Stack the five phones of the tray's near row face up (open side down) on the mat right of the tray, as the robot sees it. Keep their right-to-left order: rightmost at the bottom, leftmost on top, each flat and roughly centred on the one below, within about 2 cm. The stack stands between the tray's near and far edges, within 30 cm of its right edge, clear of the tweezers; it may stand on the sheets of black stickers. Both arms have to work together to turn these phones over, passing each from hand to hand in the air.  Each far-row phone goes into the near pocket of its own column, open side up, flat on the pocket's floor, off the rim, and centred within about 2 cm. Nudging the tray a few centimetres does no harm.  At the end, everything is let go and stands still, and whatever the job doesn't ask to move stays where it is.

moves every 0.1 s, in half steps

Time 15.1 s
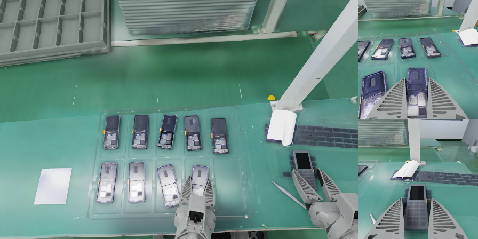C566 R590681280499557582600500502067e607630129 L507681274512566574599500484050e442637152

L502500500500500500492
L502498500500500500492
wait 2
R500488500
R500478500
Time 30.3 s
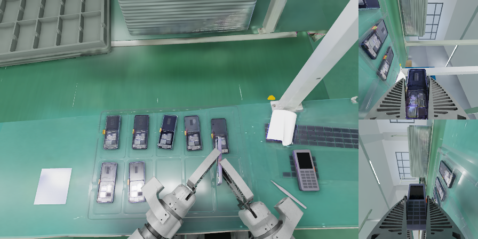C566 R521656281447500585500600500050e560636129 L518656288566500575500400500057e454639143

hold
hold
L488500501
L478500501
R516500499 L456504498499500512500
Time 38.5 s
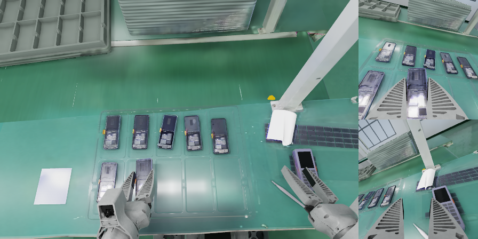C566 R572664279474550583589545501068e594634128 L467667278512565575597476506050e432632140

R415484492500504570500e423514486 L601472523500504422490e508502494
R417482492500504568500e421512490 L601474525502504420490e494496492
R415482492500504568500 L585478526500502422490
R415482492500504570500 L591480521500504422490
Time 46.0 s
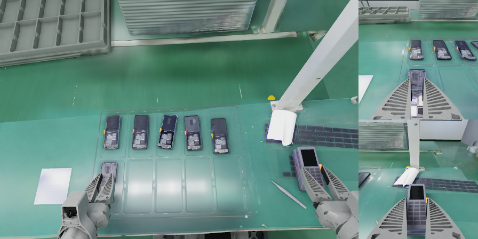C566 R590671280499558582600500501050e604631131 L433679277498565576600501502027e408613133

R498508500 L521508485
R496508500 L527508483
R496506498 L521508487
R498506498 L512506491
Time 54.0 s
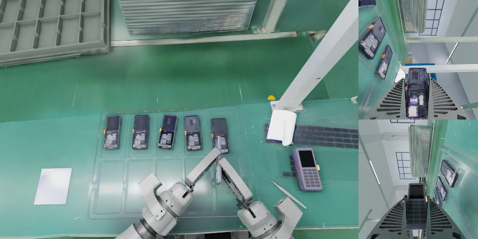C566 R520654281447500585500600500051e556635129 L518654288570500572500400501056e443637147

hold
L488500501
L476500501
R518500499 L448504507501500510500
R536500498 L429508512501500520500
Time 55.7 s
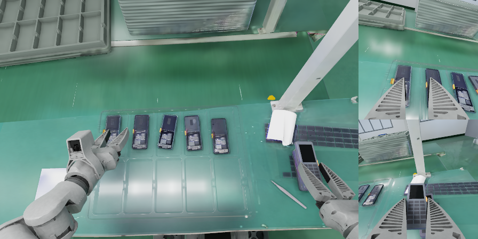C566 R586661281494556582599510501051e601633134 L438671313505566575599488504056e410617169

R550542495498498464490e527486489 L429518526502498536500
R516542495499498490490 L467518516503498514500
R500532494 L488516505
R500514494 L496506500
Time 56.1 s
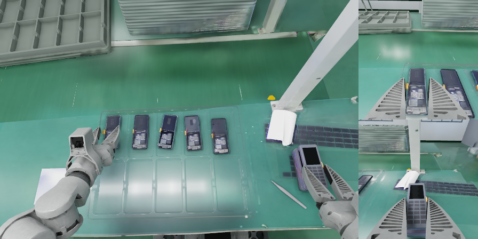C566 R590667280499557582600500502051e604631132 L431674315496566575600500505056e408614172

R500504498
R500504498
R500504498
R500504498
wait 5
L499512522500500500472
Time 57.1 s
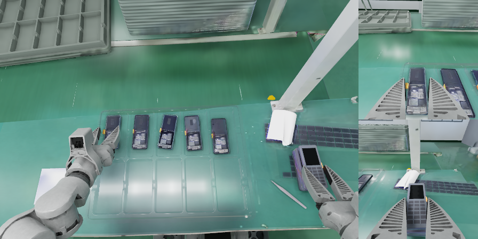C566 R590668280499557582600500502051e605631132 L431675316496566575600500505047e409614173

R500502500 L500526544500500500472
R500504500 L500518534500500500490
R500506500 L499508514
R500506500 L502508500
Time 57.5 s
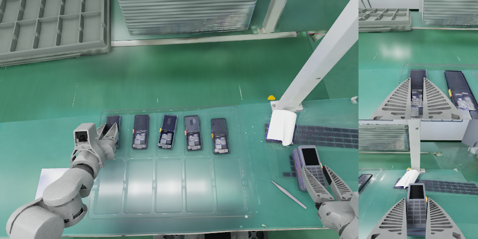C566 R590669280498557582600500502051e605631131 L430679321496566575600500505026e410614177

R500506500 L504510494
R500506500 L511510489
R500506500 L519510487
R502506500 L529510484
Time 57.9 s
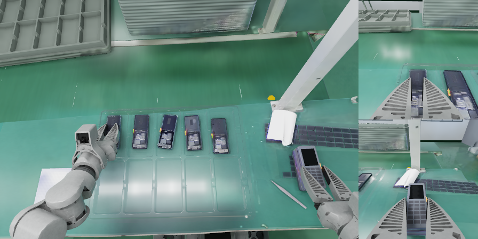C566 R590670280498557582600500502051e605631131 L431679320495565576600501506026e410615176

R502506500 L537510482
R500506500 L529510486
R500506500 L518508493
R500504500 L512496495
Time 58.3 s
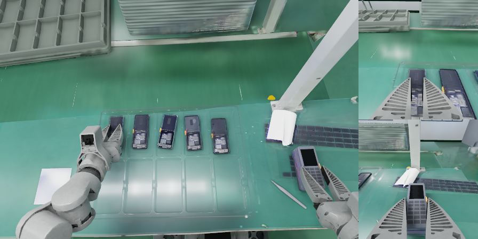C566 R590671280498557582600500502051e605631131 L434679319495565576600501506026e411616175

R500504500 L512486495
L508488498
L504492502
L506496500
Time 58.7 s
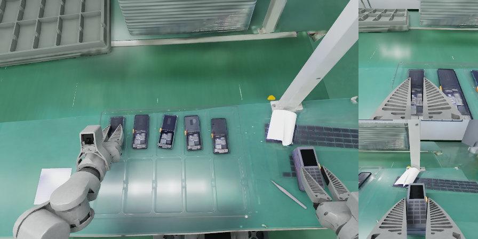C566 R590671280499557582600500502051e605631130 L435678318496566575600500505026e411616176

L506496500
L504498500
hold
hold
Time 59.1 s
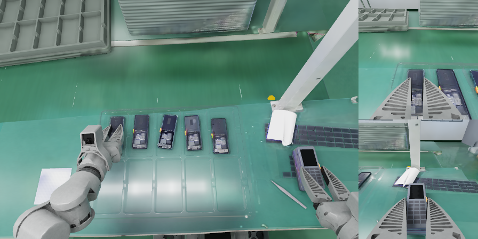C566 R590671280499557582600500502051e605631130 L436678318496566575600500505026e411616176

R500500500500500500514 L496502504500502500530
R500500498500500500505 L490504509500504500530
R500486498 L490510509500502500515
R500472500 L492514506
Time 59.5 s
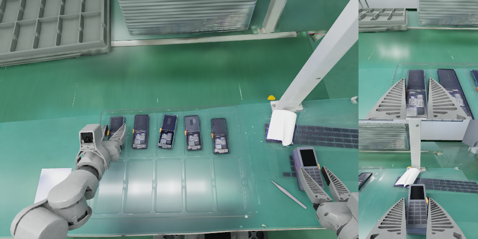C566 R590670280498557582600500502056e604631131 L435679319498566575600500503054e410615177

R475464511 L496514504
R447458521 L496514504
R408472537498496500500 L498508504
R384490548 L498504502
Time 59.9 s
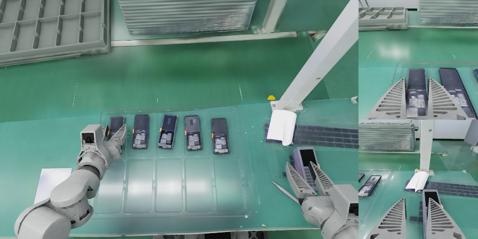C566 R575667284497559581600500504056e597636141 L435681320497566575600500503054e411615177

R377494554500496500500
R381494556
R383496556500498500500
R379496556
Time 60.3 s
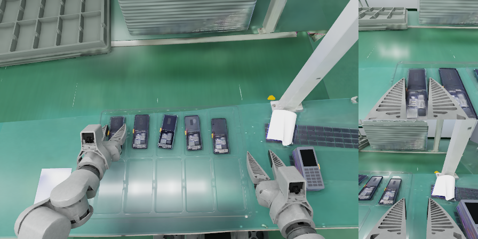C566 R549669293495560580600500507056e582639155 L435681320497566575600500503054e411615177

R379496556500498500500
R377496556500496502500
R377494556e401482553
R377494554500498500500e392474550
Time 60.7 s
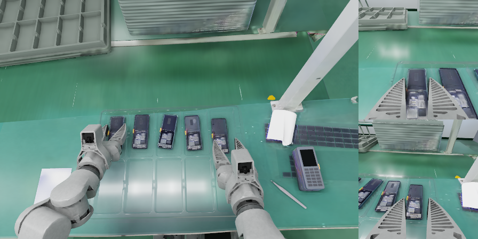C566 R524671303494561579600498509056e565637166 L435681320497566575600500503054e411615177

R366500545498494502500
R376498546
R424506534
R465514522
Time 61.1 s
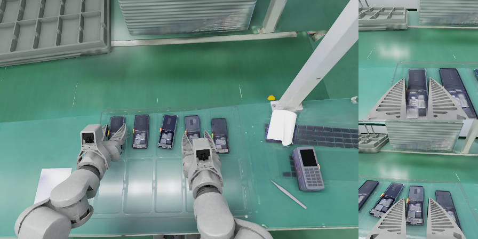C566 R504674309492562578599499511056e552632173 L435681320497566575600500503054e411615177

R491510511e486494501
R496500504e488496499
hold
hold
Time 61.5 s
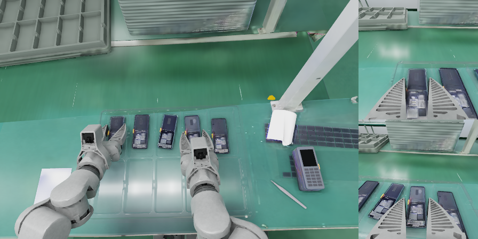C566 R503674310492561579599499511056e551632173 L435681320497566575600500503054e411615177

hold
hold
hold
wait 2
R497512526498500500473 L500500500500500500488
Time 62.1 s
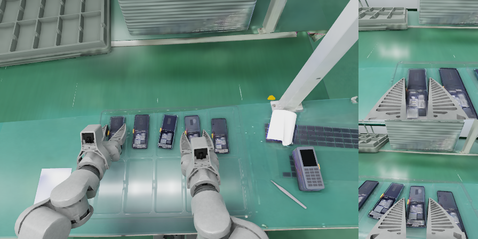C566 R503675310492561579599499511056e551632173 L435681320497566575600500503054e411615177

R495526550498500500473 L500500500500500500487
R498518540502500502491 L500500500500500500491
R501510514 L500500500500500500492
R504510500 L500486500500500500492
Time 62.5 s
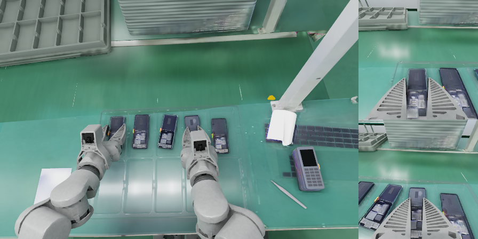C566 R502679316491562578599500511027e550630178 L434681320497566575600500503050e410615177

R500512494 L500474500
R506512494 L501450490
R510512493 L503432480
R516512493 L506456430
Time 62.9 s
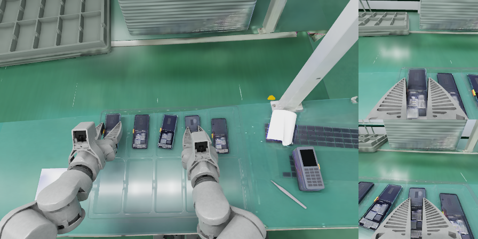C566 R503679316491561579599501511027e551631177 L434672318497566575600500504050e410614176

R522512495 L508488385
R516512495 L513514357
R508510496 L512520353
R504498496 L513522355496504500490e487478364
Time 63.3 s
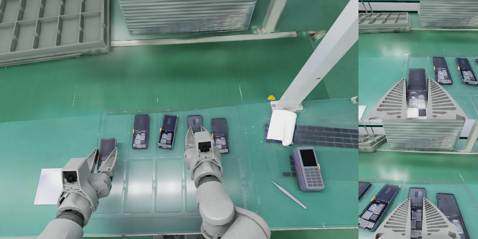C566 R505679316491561579599500511027e553631177 L434668295497565576600500504050e407616153

R504486498 L511518359e491464362
R502488500 L513540399
R500490504 L509560441
R500496504 L505546476
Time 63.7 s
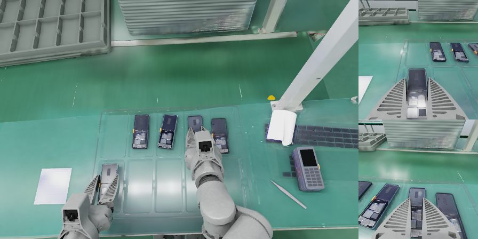C566 R505678315491562578599500512027e552631177 L436674275498565576600501502050e406611134

R500496502 L499532490
R500496502 L498524498
R502496502 L500522500
L500512500
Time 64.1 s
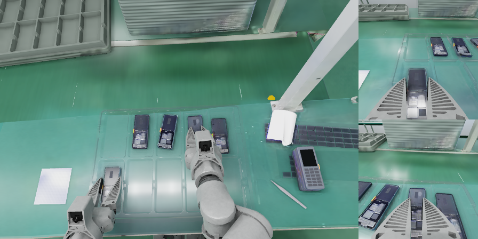C566 R505678315491562578599500511027e552631177 L436681274498566575600500502050e406611133

hold
hold
hold
R499502510500500500529
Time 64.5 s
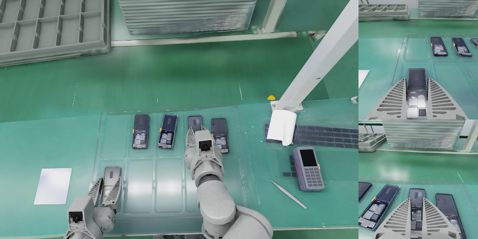C566 R506678316491562578599500511034e552631178 L436681274498566575600500502050e406611133

R495504522500500500529
R495508518500500500515
R497510510
R496512506
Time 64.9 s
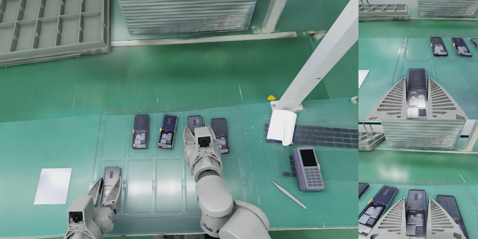C566 R505680318491562578599500511055e552630180 L436681274498566575600500502050e406611133

R498512504
R500508502
R500504500
hold
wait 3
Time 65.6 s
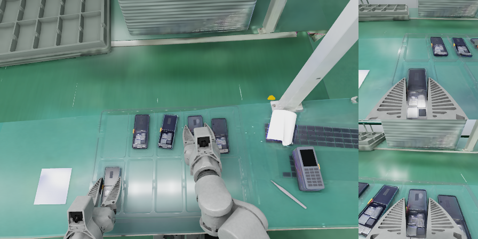C566 R505681319491562578599500511056e552630180 L436681274498566575600500502050e406611133

hold
hold
hold
R500502500500500500486 L500500500500500500514
R500502500500500500486 L500500500500500500506
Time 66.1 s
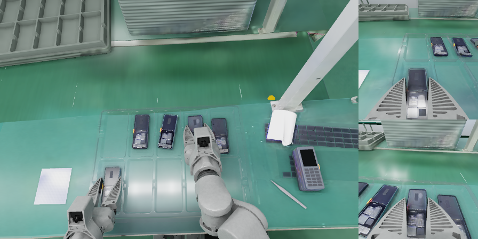C566 R505681319491562578599500511051e552630180 L436681274498566575600500502054e406611133

R498500500500500500492
R498500500500500500492
R498500500500500500492
hold
L500492500
L500484500
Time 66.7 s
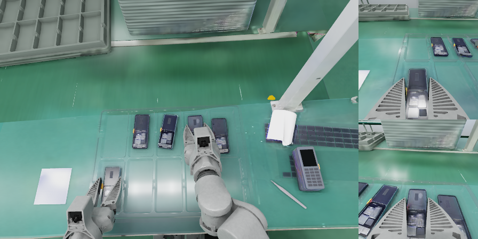C566 R505681319492562578599500511050e552630180 L435680274498566575600500503056e406611133

R500488500 L500472500
R500476500 L504464500
R500450492 L513454515
R501432486 L520448531
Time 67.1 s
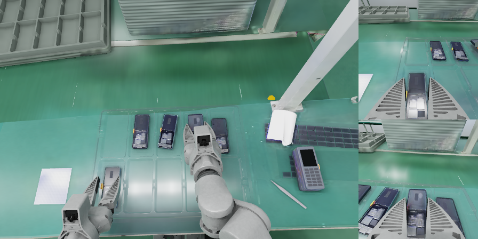C566 R505676318492562578599499511050e551629180 L436675274498567575600500503056e406611134

R501454438 L529460561
R500482392500498502490 L538478580
R501504366 L539486590
R507510361 L537486592504502500500
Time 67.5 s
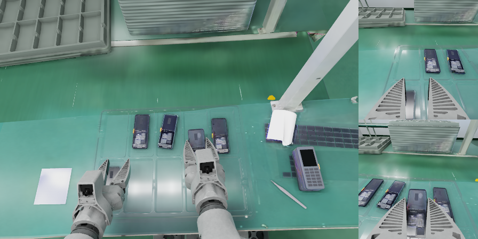C566 R505669298491561579599500512050e553635164 L445672289499567574600500502056e409617151

R505514366498498500490e508518375 L539488592
R506512420e506508426 L519488559e509506560
R500514418 L519484559
R505526436 L532494572
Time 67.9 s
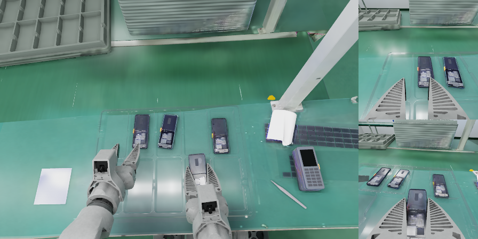C566 R505671279490561578599500513050e555637148 L451672302499567575600500501056e412620165

R506548458 L536488586
R507542486 L528492575
R502532494e505500484 L523498561502502500500
R500524498e499500488 L514504535
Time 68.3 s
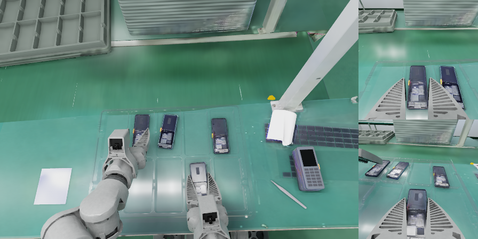C566 R506679276490561578599499513050e559638142 L457674314500566575600500500056e416620178

R498522498 L503506518
R500510500 L502506506
hold
L500496502
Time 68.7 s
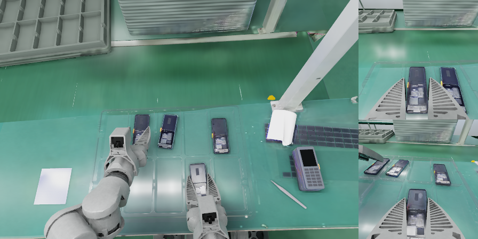C566 R506681276490562578599500513050e559638141 L457675315500566575600500500056e417620179

hold
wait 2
R500500500500498500514 L501512526500500500472
R500500500500498500506 L501526550500500500472
R502488500 L498520536502498500490
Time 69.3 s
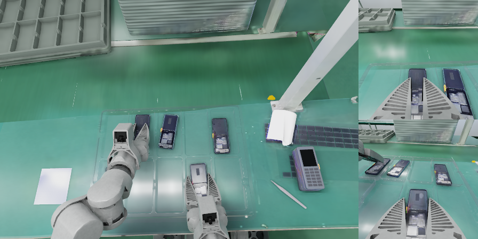C566 R506681276490561578599500513056e559638141 L457678319500566575600500500025e418619182

R502488500e498500504 L497504514e504500508
R502482502 L502508500
R504486502e496500508 L500510498e500502498
R507462512 L500512494
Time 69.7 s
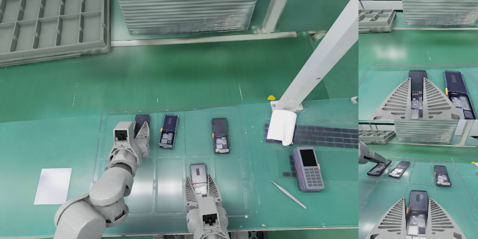C566 R506679275489562578599500514056e559638141 L457679321499565576600500501026e418619183

R507468512e489498517 L500508494e500502498
R507452516500502500500 L500510492
R531464554496506500500 L503510490
R549472598498508500500 L509510488
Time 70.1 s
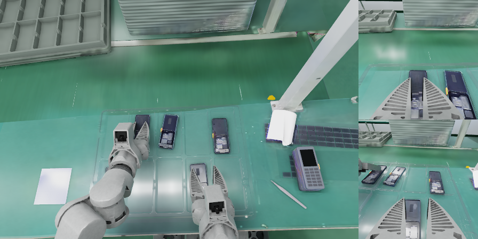C566 R512672283492563577599499510056e554636149 L457679321499565576600500501026e418620182

R554488611498508500500 L513510485
R552494613496508500500 L517510485
R550496608496508500500 L513510487
R543496600498506500500 L510508491
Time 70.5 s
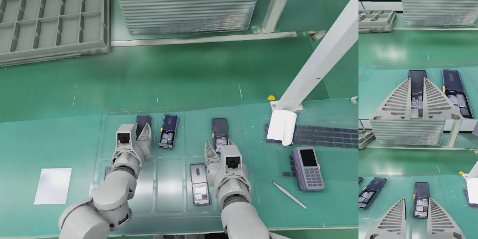C566 R523673304498566575600499504056e552634167 L458679320499565576600500501026e419620182

R525506563 L506496494
R510512534 L506486496
R503510514 L504488498
R500500508 L502494500
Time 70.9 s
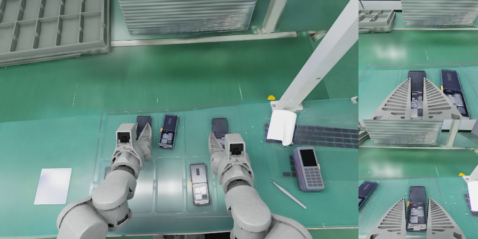C566 R526675310498566575600499503056e554633172 L459678320499565576600500501026e419620182

R498494506
R498494504
R498494504
R498494504
R500496504
hold
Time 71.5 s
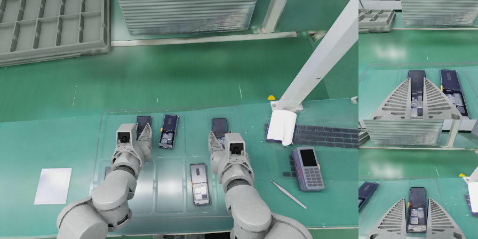C566 R526675310498566575600499503056e554633173 L459678319499566576600500501026e419620182

hold
hold
R501512526500500502472 L498500500500500500530
R503526552500500502472 L498502498500500500530
R508526536500502500491 L498510500500500500515
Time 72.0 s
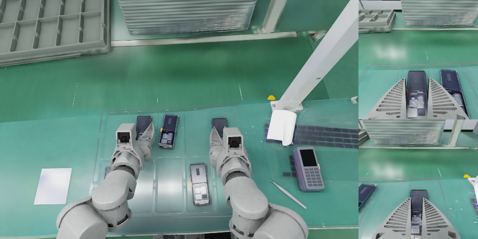C566 R525678316497566575600501504026e555632176 L459678319499565576600500501054e419620182

R509518510 L498516502
R504516496 L496520502
R502516492 L494518502
R510514493 L496512500
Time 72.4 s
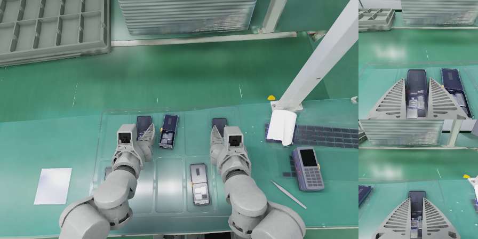C566 R526679317498565576600501503027e555632177 L459680320500565576600500500055e419620182

R516514497 L496508498
R524514501 L496506498
R530514504 L498504500
R522512503 L498504500
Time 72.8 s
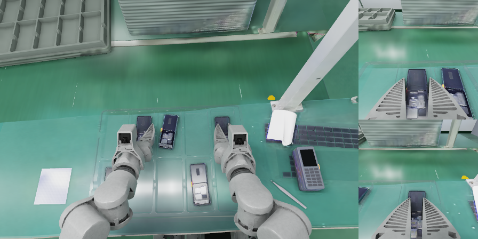C566 R529679318497564576600501503027e557632177 L459680320499566576600500501055e419620182

R512512497 L498504500
R508500496
R506488496
R504490498
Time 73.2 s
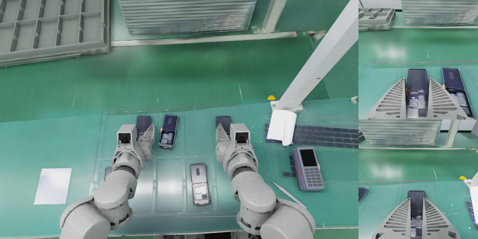C566 R530678318497565576600500503027e557632178 L459681320499565576600500501055e419620182

R502496500
R504502498
R504502498
R504502498
R504502498
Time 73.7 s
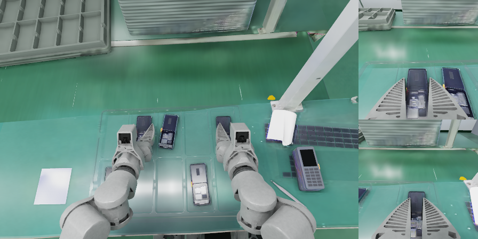C566 R530678318498566575600500503027e557632178 L459681320499565576600500501055e419620182

hold
hold
hold
R498502496500500500529 L500500500500500500487
R496504494500502498529 L500500500500500500487
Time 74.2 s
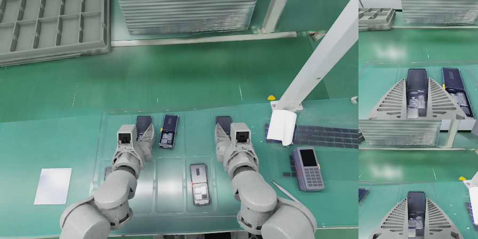C566 R530678318498566575600500503042e557632178 L459681320499565576600500501050e419620182

R496512496500502498514 L500500500500500500492
R496520498 L500500500500500500492
R500520500 L500488500500500500492
R498520500 L500474500
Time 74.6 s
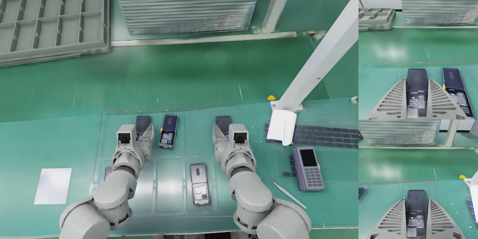C566 R530680318499566575600500502055e556632178 L458680320499566575600500501050e419621182

R498514500 L499450490
R498508498 L503432482
R500506498 L507456434
R500506498 L508484387
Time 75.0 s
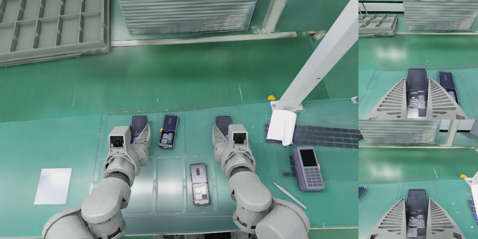C566 R530681318499566575600500502055e556632178 L458669315499565576600500502050e418621179

R500506498 L509508361
R498506498 L507512357496500502490
R498504498 L507516359e503512374
L509514363498498500490e507504369
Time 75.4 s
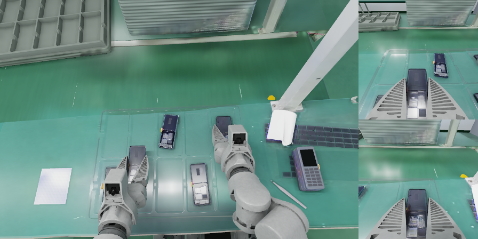C566 R530681318499566575600499502055e556632178 L458669289498565576600501502050e416624155

L509538401
L503554446
L503544478
L499534490e509504486
